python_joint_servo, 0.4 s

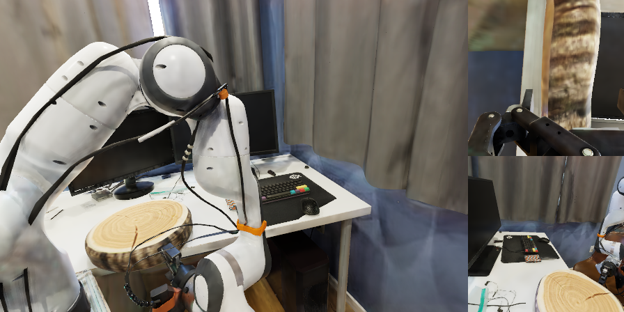R joints -17 47 -11 -141 64 91 -101, 251 104 41, -2 100 -8, -1 8 100, 88. Camera 61 -472 533, 63 71 -32, 72 -68 -9
arm.servo_j([-0.292, 0.818, -0.184, -2.460, 1.124, 1.586, -1.758])
arm.gripper.move(0.088)

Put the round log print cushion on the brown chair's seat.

arm.servo_j([-0.253, 0.806, -0.114, -2.507, 1.215, 1.641, -1.771])
